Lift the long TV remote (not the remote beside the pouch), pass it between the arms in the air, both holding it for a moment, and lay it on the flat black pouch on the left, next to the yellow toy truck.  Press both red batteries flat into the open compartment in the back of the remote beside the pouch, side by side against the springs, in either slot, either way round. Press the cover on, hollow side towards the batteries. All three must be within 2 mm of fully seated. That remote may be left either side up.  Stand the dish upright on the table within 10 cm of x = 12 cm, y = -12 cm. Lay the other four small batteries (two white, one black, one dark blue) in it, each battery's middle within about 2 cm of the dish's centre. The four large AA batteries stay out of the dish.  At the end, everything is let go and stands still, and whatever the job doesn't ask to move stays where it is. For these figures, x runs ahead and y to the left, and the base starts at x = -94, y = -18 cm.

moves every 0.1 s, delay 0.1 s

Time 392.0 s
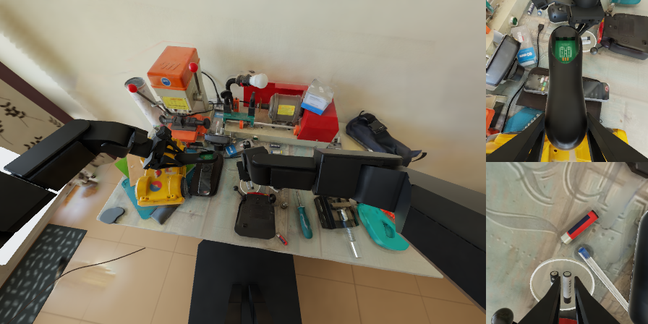C560 R506641313498600508598500521014e574574293 L448610316569572507510500400042e376561252

R511471500501493501505
R528479503501489501505
R537490502500492499500
R538496502500492499500
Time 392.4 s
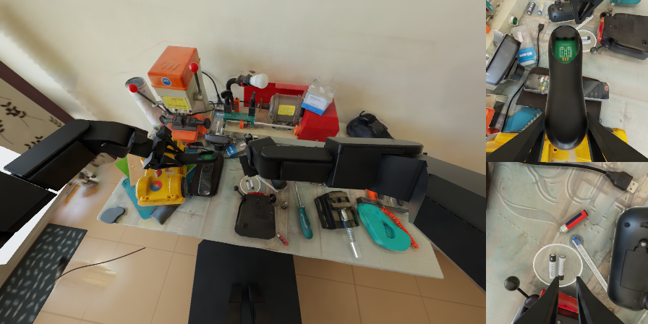C560 R511631314496600509595501530018e580567296 L449610316569572507510500400042e376561253

R534499501500488500500
R539500502500488499500
R546501505500490498500
R543500505500489499500
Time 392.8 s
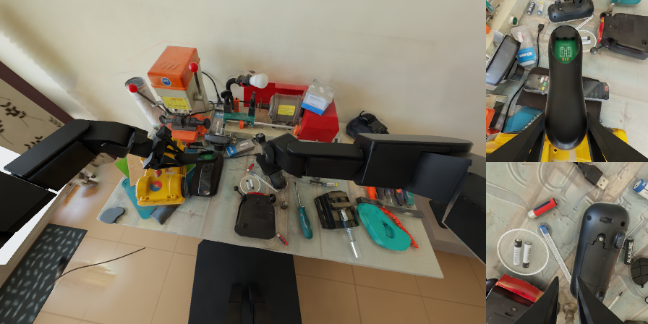C560 R524631315495600508589501547018e594561293 L449610316569572507510500400042e376561253

R542500504499488499500
R543500504499489499500
R544501506500490499500
R547502507500491498500
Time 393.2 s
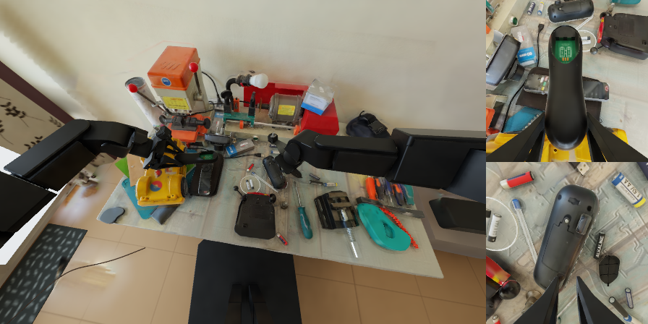C560 R537630317492599506577502564018e607553288 L449610316569572507510500400042e376561253

R548503507500491497500
R547502508500490498500e525485482
R547502507500490498500e522486482
R544508509501494498500
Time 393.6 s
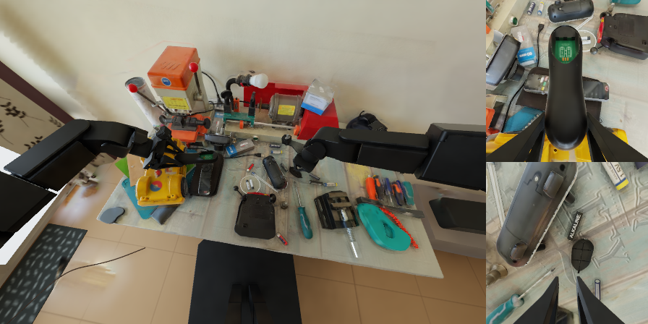C560 R552630318491599504563503578018e616546283 L449610316569572507510500400042e376561253

R540515506500494498500
R532515505500495498500
R527510505500498497500
R518511502
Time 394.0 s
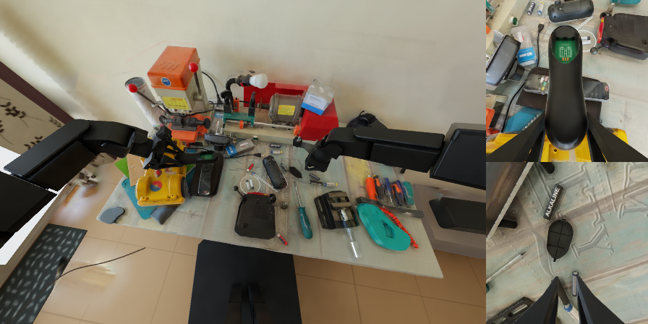C560 R562634320490599503554502584018e620543280 L449610316569572507510500400042e376561253

R510513501
R506514498
R505514497
R503515494
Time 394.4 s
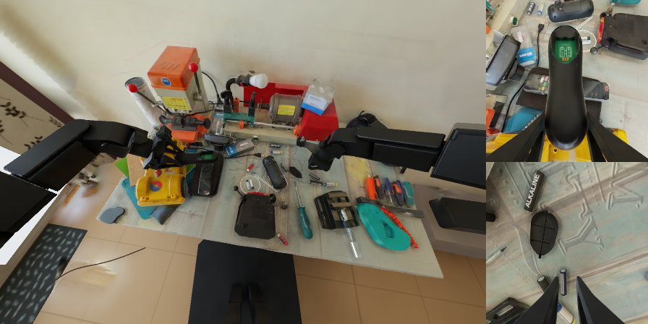C560 R567637323492600505555500584018e620543280 L449610316569572507510500400042e376561253

R500515493
R499514493
R500514494
R500512494
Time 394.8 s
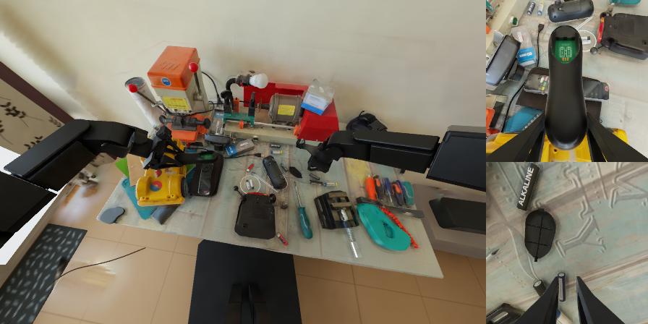C560 R567640323492600505555500583018e619544281 L449610316569572507510500400042e376561253

R500509494
R499507494
R499506494
R500506494
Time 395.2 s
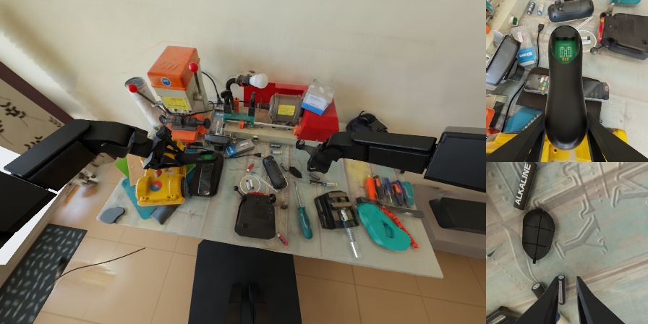C560 R567641322492600505555500583018e618545281 L449610316569572507510500400042e376561253

R500505496
R500503498
hold
hold
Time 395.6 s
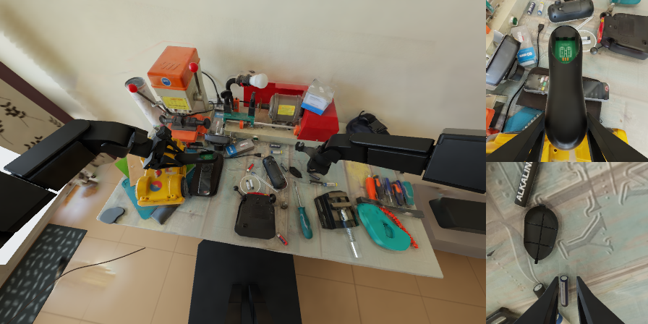C560 R567642321492600504555501584018e618546281 L449610316569572507510500400042e376561253

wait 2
R504502495
R507504492
R508503491
R508503493
R509503495
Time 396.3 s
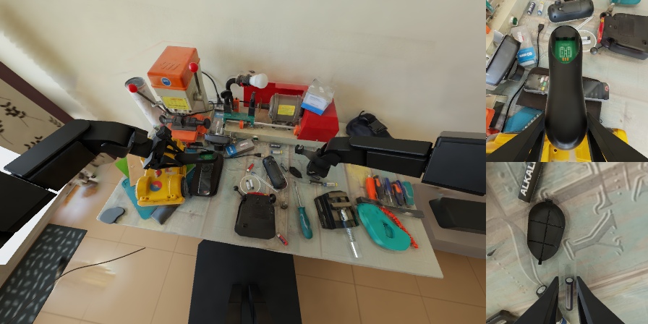C560 R567644320492600504554501584018e618547280 L449610316569572507510500400042e376561253

R510503495
R509504496
R508505499
R508504499
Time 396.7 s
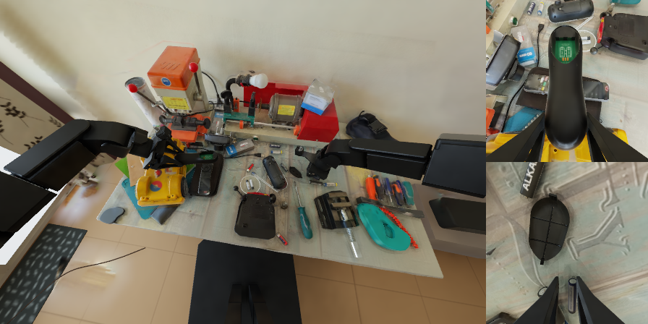C560 R567646318491600504554501584018e618547280 L449610316569572507510500400042e376561253

R508506499
R506506500
R507505501
R505502500
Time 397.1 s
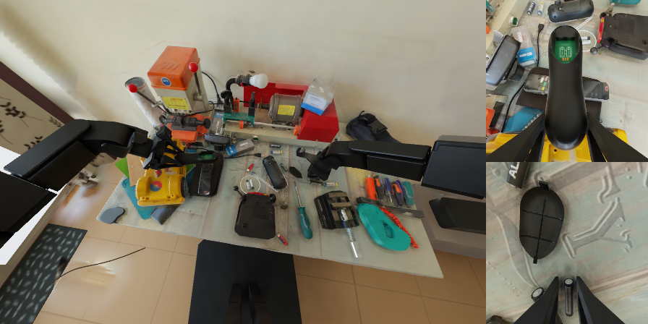C560 R569648318492600504554501584018e618548280 L449610316569572507510500400042e376561253

R503501500
R503501500
R503501500
R503501500
R503501500
R503501500
R503501500
R503501500
R503501500
R503501500
R503501500
R503501500
R503501500500501500495
R503501500500501499495
R503501499500501499492
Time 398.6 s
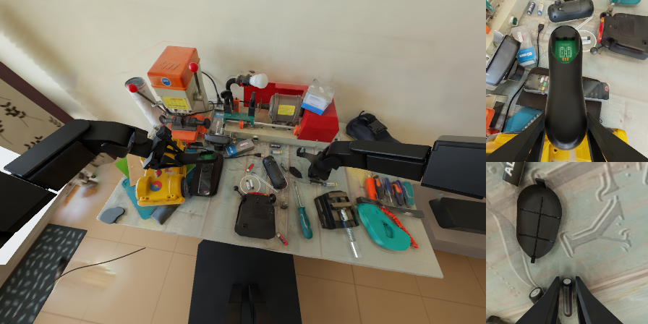C560 R569648319492600504555501584015e618548280 L449610316569572507510500400042e376561253

R500501498500500500493
R500501497500500500495
R500501497499500500495
R499501497499499500495
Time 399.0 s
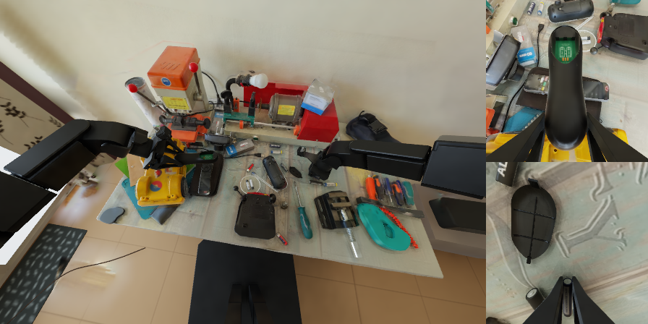C560 R570648319492600505555500583009e618548280 L449610316569572507510500400042e376561253

R499501498500500500495
R500498499500500500505
R500495500
R499491501
R498488503
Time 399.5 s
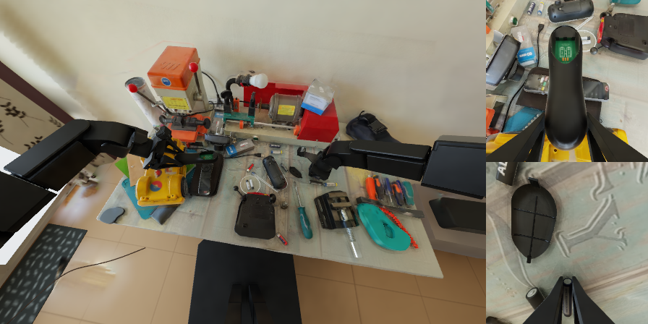C560 R570648319493600504555500583009e619548279 L449610316569572507510500400042e376561253

R498477504
R499468504
R491455507503503502500
R481448508503505502500
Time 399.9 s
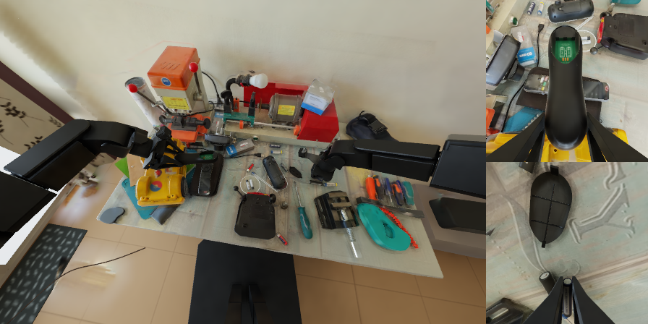C560 R571643316495600501555502583009e620546278 L449610316569572507510500400042e376561253

R464461506504507503500
R456478506504510504500
R455489501502509504500e487519507
R448493498501508504500e481526510
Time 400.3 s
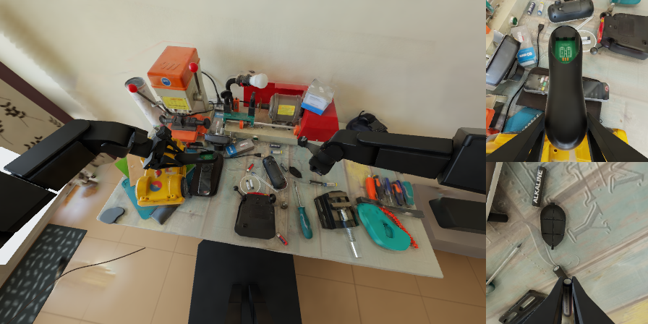C560 R563633317496600505568499573009e621544278 L449610316569572507510500400042e376561253

R449493497501510504500
R453491500502509503500
R453491500502509503500
R452492499502510503500
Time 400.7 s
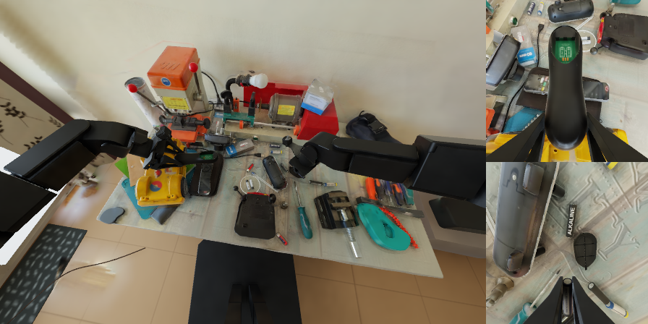C560 R548633316497600505580499560009e613554282 L449610316569572507510500400042e376561253

R452492499502509503500
R453491499501509503500
R454492500501511503500
R455492501502511503500
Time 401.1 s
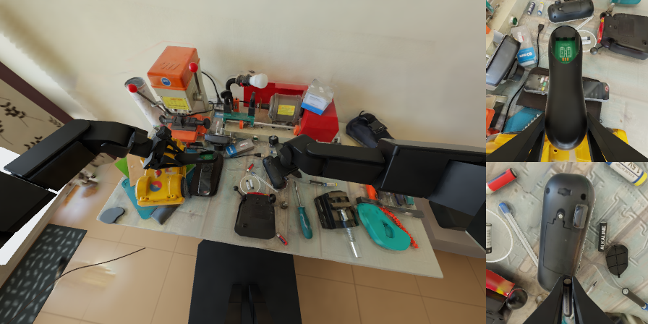C560 R533633314498600506589499545009e601562288 L449610316569572507510500400042e376561253

R455493499502510503500
R457494501502511502500
R459496501501511502500
R466504502501509502500
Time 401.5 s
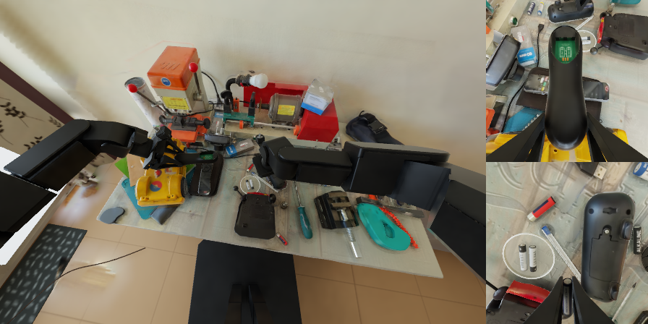C560 R517632313498600507596499529009e587568292 L448610316569572507510500400042e376561253

R475511502501507501500e472509505
R488509503500505500500e484503504
R494508504
R497509507
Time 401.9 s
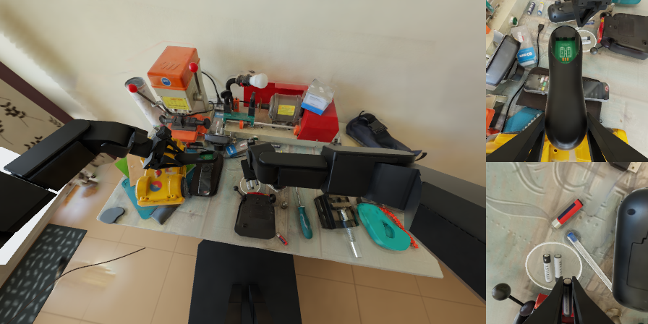C560 R510637312499600507598500522009e577573293 L448610316569572507510500400042e376561253

R497512504
R495508503
R495500505
R495499505
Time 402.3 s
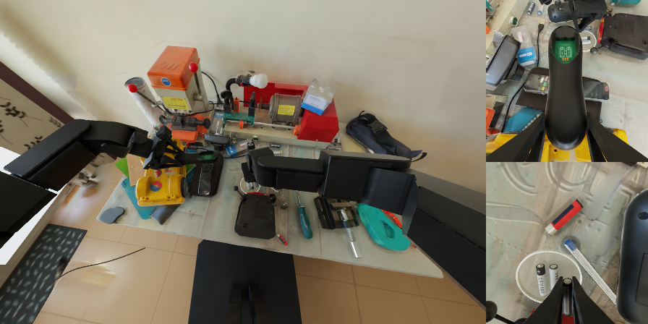C560 R510642312500600507598499522009e577575291 L448610316569572507510500400042e376561253

R495500505
R496502504
R495502503
R494501505
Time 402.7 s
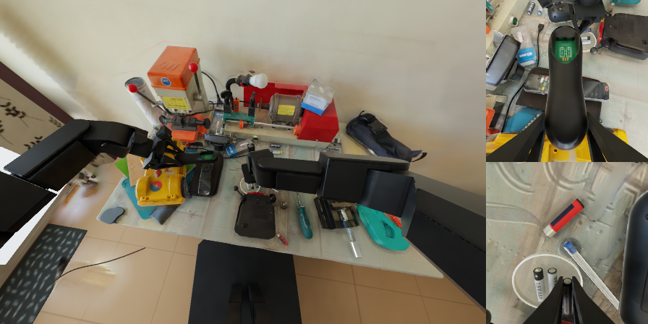C560 R510644312500600507598499522009e577576290 L448610316569572507510500400042e376561253

R494500504
R494498505
R495496505
R495494505
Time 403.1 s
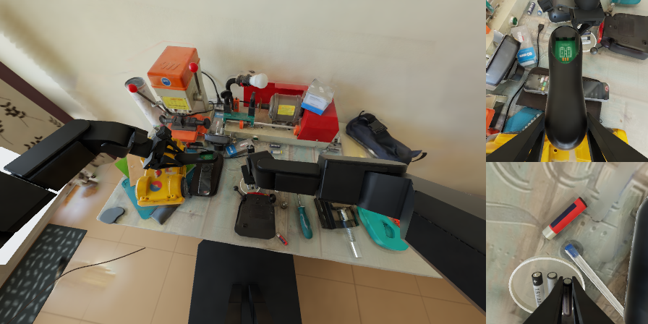C560 R510646312500600507598499522009e576577290 L448610316569572507510500400042e376561253

R495494505
R495494505
R495494505
R495495504
R496496503
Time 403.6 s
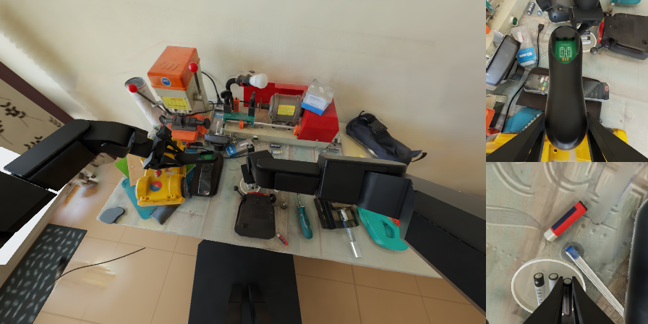C560 R509646312499600508598499521009e576577290 L448610316569572507510500400042e376561253

R498497502
R499498501
hold
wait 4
R500499501500500500514
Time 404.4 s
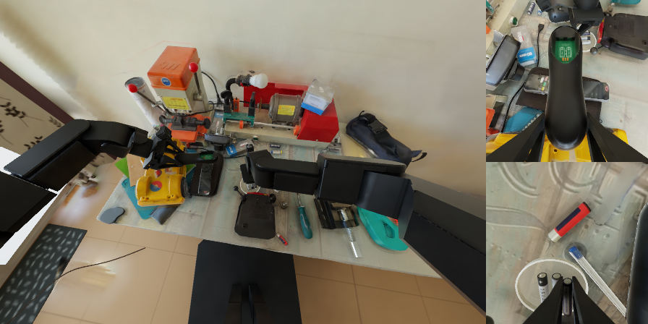C560 R509645313498600508598500521009e576577290 L448610316569572507510500400042e376561253

R500500501500500500505
hold
hold
hold
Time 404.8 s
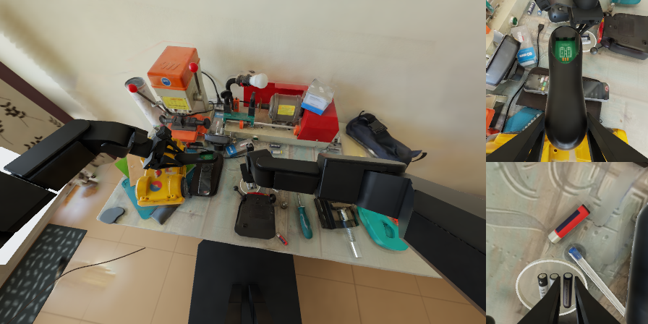C560 R509645313498600508598500521014e576577290 L448610316569572507510500400042e376561253

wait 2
R500497501
R500494502
R501492504
R500490503
R501485500
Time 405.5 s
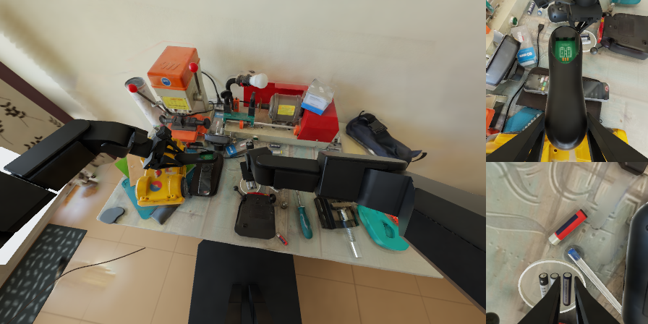C560 R509643314498600508598500521014e576576291 L448610316569572507510500400042e376561253

R501479499
R512473504501496502506
R524470509501493504506
R541482515501494503500
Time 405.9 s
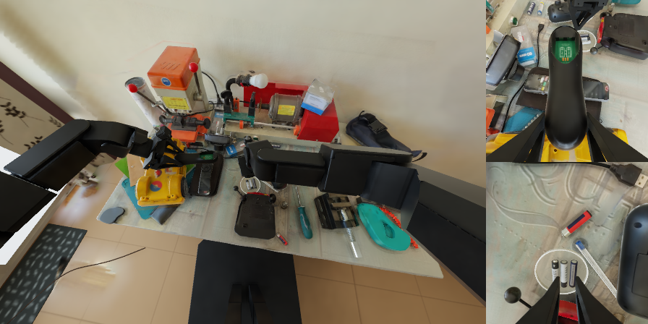C560 R508634314495600507597503525017e578572293 L448610315569572507510500400042e376561253

R545494520502495503500
R541501517500496503500
R541502517499496503500
R543503519500496502500
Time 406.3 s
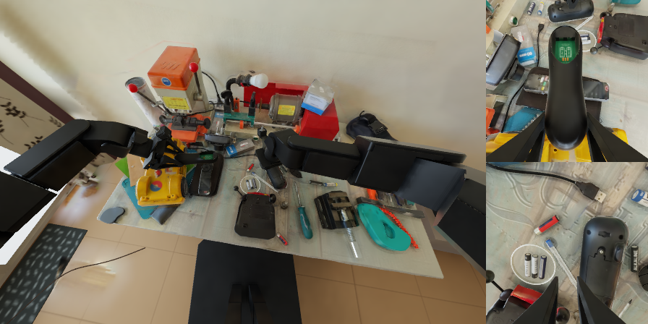C560 R520630320486599506592511537019e594565290 L448610316569572507510500400042e376561253

R547504521501497501500
R544509520500497501500
R539512518500498501500
R534514515500500500500
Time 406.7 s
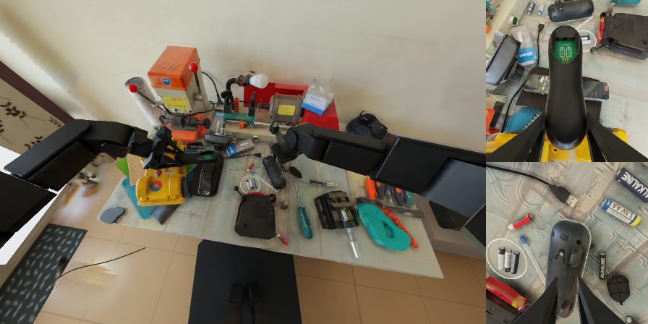C560 R532632326480598504587516546019e604561286 L449610316569572507510500400042e376561253

R530512512500500499500
R522514507
R516514503500503498500
R511514499
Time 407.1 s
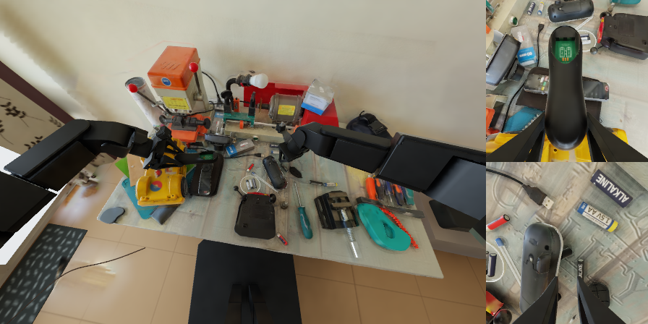C560 R538635330478597505586517548019e607560284 L449610316569572507510500400042e376561253

R509514498
R508516496
R509516495
R507515494
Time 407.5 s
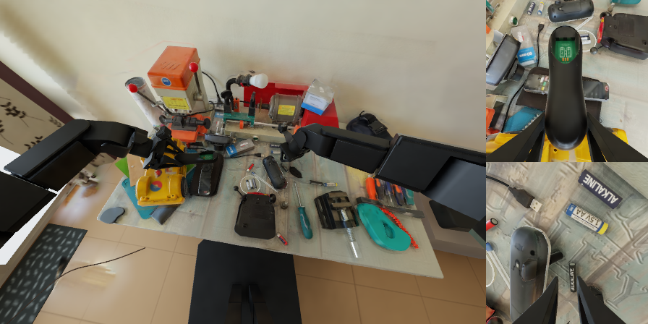C560 R540638331479597506587516547019e607560284 L449610316569572507510500400042e376561253

R505514494
R504512494
R502509494
R502508494
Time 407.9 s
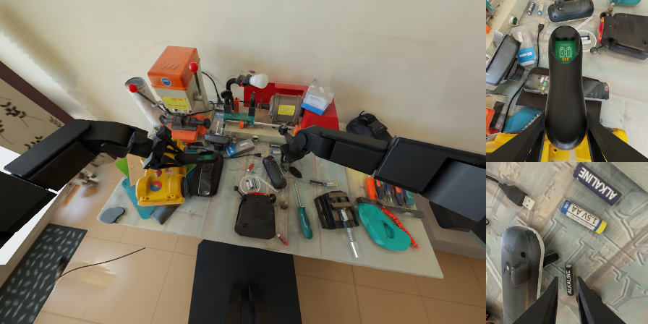C560 R541640331479598506587516546019e606561284 L449610316569572507510500400042e376561253

R503508494
R503508494
R503508494
R502505496
R502502499
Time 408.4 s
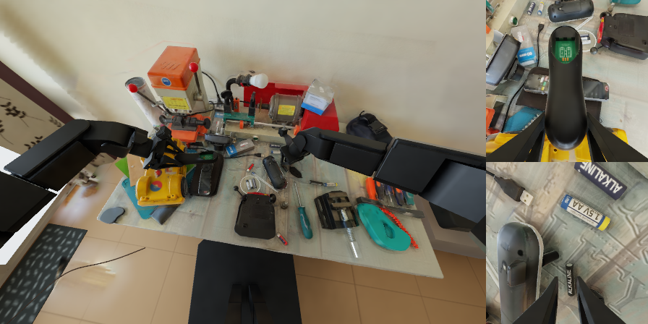C560 R541641330479598505587516546019e606562284 L449610316569572507510500400042e376561253

R501501500
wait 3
R501505498
R502509497
R502510496
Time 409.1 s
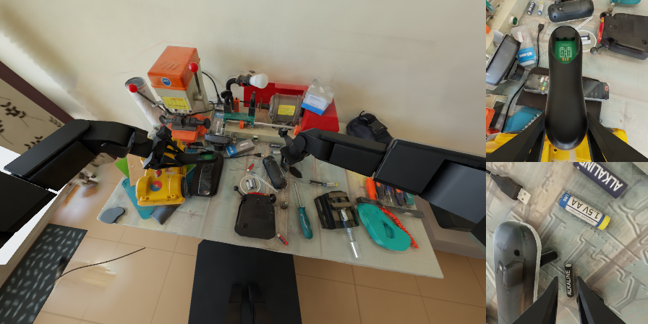C560 R541642330479598505587516546019e606562283 L449610316569572507510500400042e376561253

R501508498
R499507500
R499505500
R499506499
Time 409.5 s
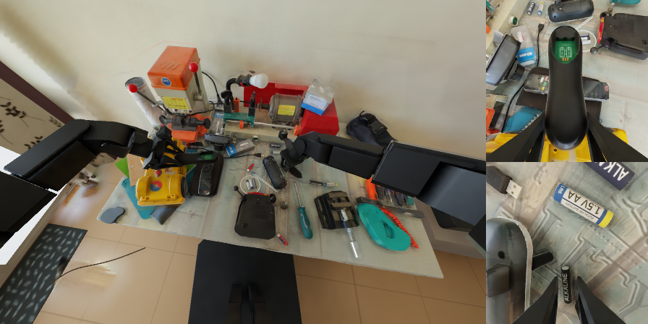C560 R542646329480598505588516546019e606563283 L449610316569572507510500400042e376561253

R500507501
R500506501
R500504500
R500502500
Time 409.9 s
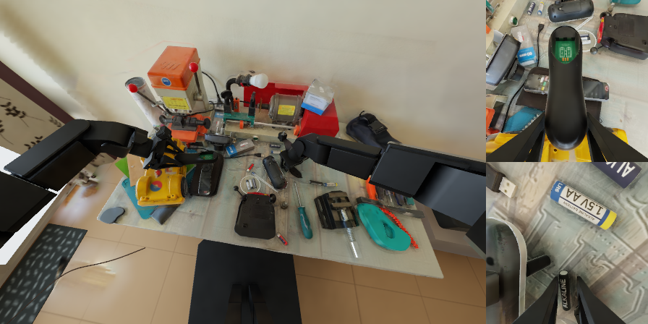C560 R542647329480598505587516546019e605564283 L449610316569572507510500400042e376561253

R500502499
R500502499
R500502499
R500502500
R500502499
R500502499
R500502499
R500502499
R500502499
hold
R501502499
R501502499499500500495
R501502499499500500495
R501502499499500500491
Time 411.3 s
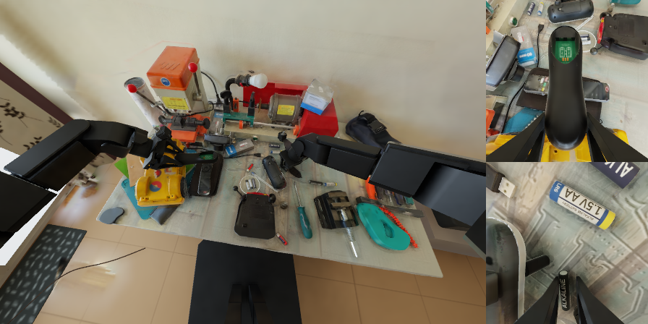C560 R542647329479598505587516546016e605564283 L449610316569572507510500400042e376561253

R500502498499500500493
R499501497499500500495
R499501497499499500495
R498501497499499500495
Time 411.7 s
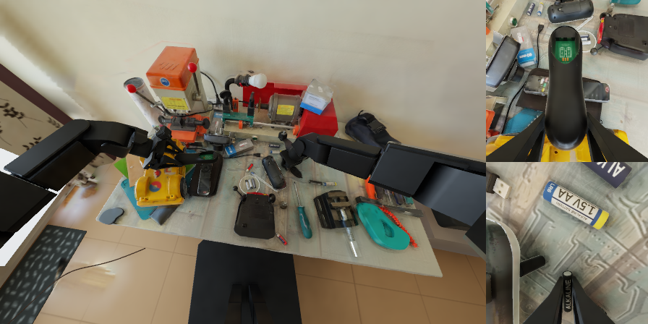C560 R542648330479598505588516546009e605564283 L449610316569572507510500400042e376561253

R498501497499499500495
R498498498499500500505
R499495500
R498491501
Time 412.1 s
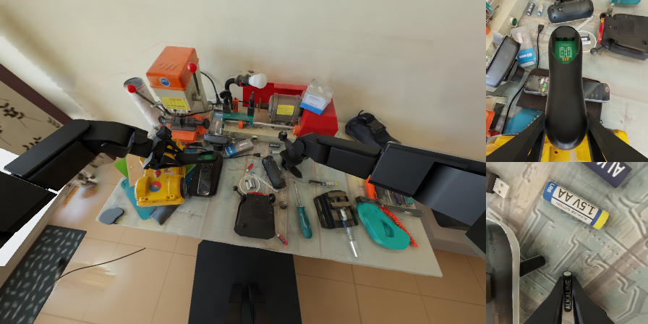C560 R542648330479598505587516546009e605564283 L449610316569572507510500400042e376561253

R498488502
R498476502
R498465501
R485452499503500501500
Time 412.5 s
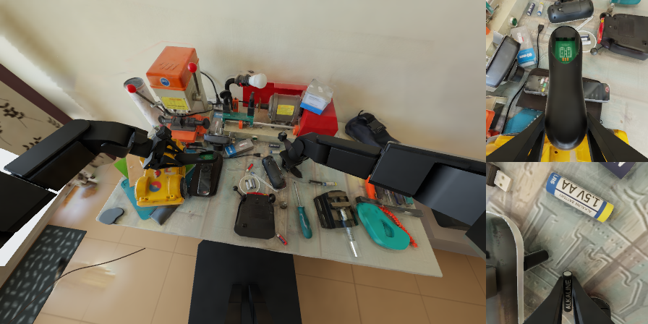C560 R541645328481598502588516545009e605564283 L449610316569572507510500400042e376561253

R482448496504503499500
R467462490504502501500
R460478488504502501500e484512505
R458488485503503500500e475518507
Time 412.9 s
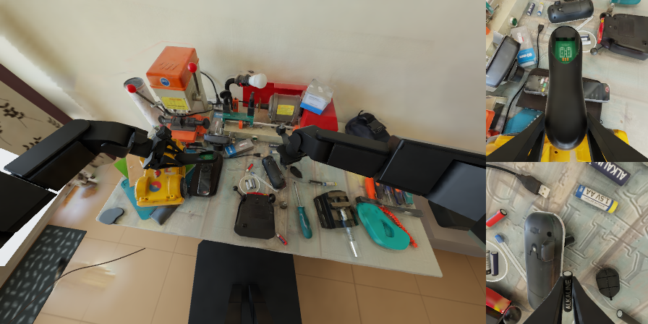C560 R536633325486599506592510539009e605562285 L449610316569572507510500400042e376561253

R464492485
R469492485501499501500
R473493487501504498500
R463494482501504498500
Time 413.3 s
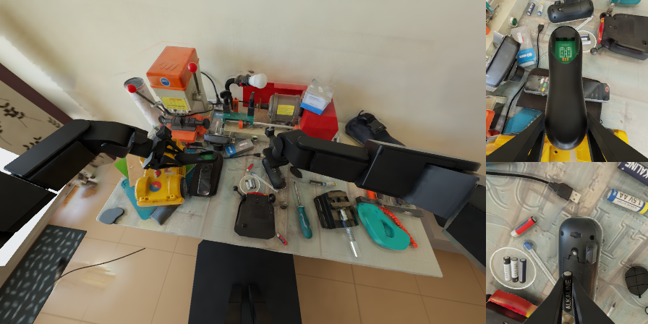C560 R525632321489599510594507532009e596567287 L449610316569572507510500400042e376561253

R465493485
R468494484500499501500
R473495485501504498500
R467495483501504498500
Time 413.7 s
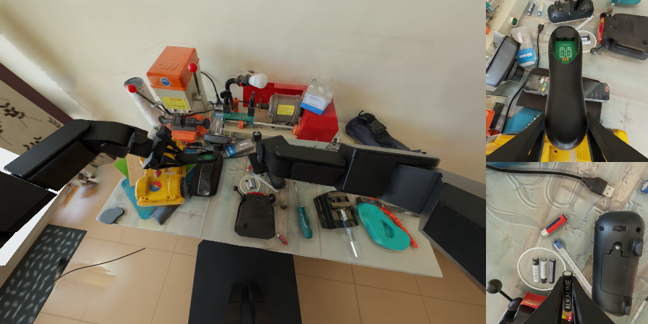C560 R514632316494599511596503526009e585571291 L449610316569572507510500400042e376561253

R468494487
R477502491501501500500
R485509493501505498500
R488511492500503498500
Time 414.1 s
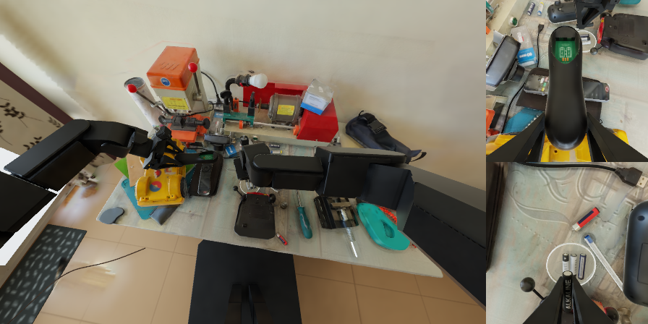C560 R503633311496599513597501522009e573574293 L448610316569572507510500400042e376561253

R489510495
R499512502
R504515502
R504511502
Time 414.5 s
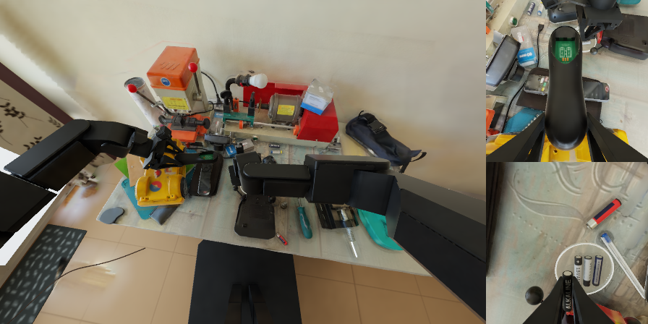C560 R499639309497599513598500522009e568578291 L448610316569572507510500400042e376561253

R502503503
R501501503
R500502503
R500504501
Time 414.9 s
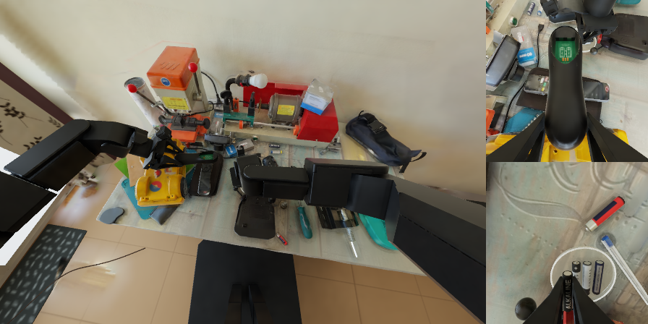C560 R500642309498599514598499521009e568580290 L448610316569572507510500400042e376561253

R500504501
R499503501
R499502502
hold
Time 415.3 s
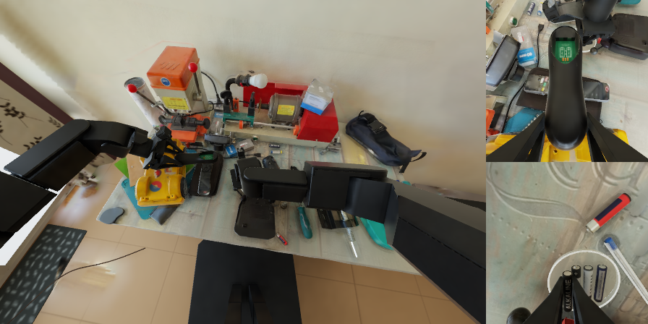C560 R500645309498599514598499521009e568581288 L448610316569572507510500400042e376561253

R500498502
R501497502
R501497502
R500497501
